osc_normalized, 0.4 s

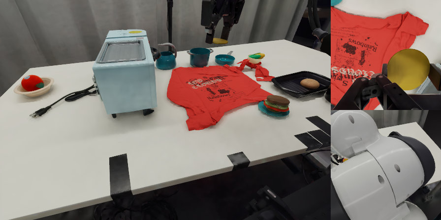R 540 56 256, -1 7 -100, -23 97 7, 64. Camera 137 378 391, 73 -28 -62, -38 -93 -3

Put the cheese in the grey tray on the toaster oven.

[0.130, 0.252, 0.066, -0.027, -0.001, -0.129, -0.22]
